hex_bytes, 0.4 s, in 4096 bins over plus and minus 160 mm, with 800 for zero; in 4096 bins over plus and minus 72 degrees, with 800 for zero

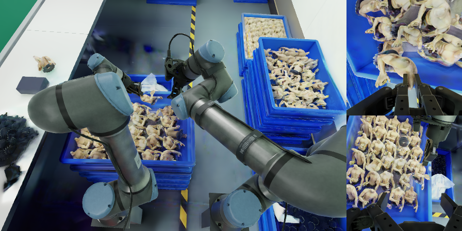R -19 730 554, -48 86 18, -4 -23 97, 87. L -180 932 670, 51 86 5, -85 50 16, 14. Camera 1600, 0 87 50, 100 0 0

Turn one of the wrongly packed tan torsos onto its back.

80080080080080080000E81080B7EF7FE7D97CBFF9
